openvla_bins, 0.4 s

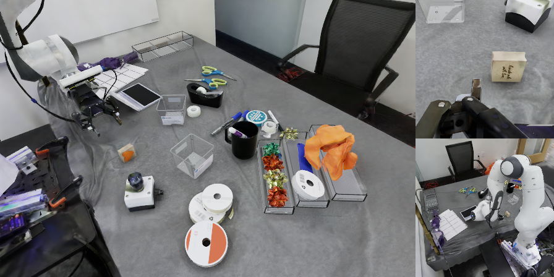R -325 -33 832, 64 76 -13, -70 51 -49, 75. Camera 612, -5 -73 -68

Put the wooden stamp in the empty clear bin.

138 140 127 118 137 120 217
